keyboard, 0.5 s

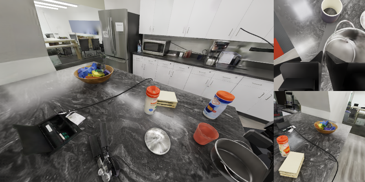R 357 304 39, -38 91 -18, -42 1 91, 4. Camera 428, 3 58 81, 100 -4 0

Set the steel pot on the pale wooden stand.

> a1 r24 x4
